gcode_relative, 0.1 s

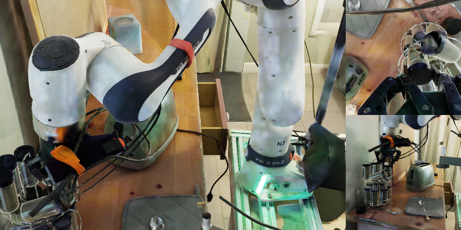R 489 333 233, 19 -20 -96, 75 66 1, 45. Camera 213 959 874, 6 -80 -60, -100 -7 0

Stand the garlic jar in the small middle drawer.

G91 G1 X0.0 Y-0.1 Z19.1 A-0.1 B-0.1 C0.0 S4.6
